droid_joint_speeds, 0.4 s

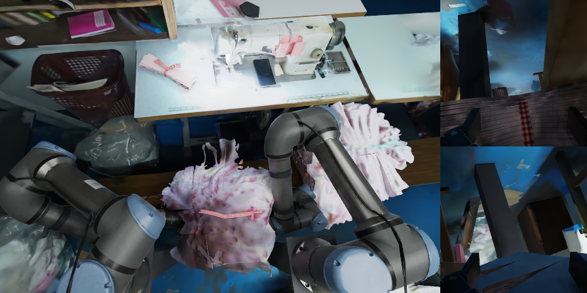R joints -77 -190 -128 19 151 76, 128 -156 -284, -42 80 -42, -90 -32 30, 88. L joints -32 -195 -112 -197 -63 170, 173 86 -263, 0 -86 -51, 99 -8 13, 87. Camera 95 22 792, 38 -4 -92, -4 -100 3

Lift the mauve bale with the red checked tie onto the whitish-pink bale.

[0.00, 0.00, 0.00, 0.00, 0.00, 0.00, 0.00, -0.01, 0.00, 0.01, -0.02, 0.03, 0.03, 0.00]
